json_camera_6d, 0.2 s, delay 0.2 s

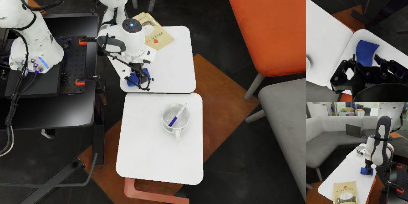R -73 -119 1264, 0 46 89, -49 -77 40, 75. Camera 1098, 0 -46 -89
{"arm": {"position": [-0.073, -0.119, 1.264], "rotation": [-0.869, 0.440, -0.226, -0.494, -0.772, 0.399], "gripper": 0.075}}

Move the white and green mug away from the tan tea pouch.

{"arm": {"position": [-0.073, -0.119, 1.259], "rotation": [-0.870, 0.438, -0.228, -0.494, -0.771, 0.401], "gripper": 0.075}}
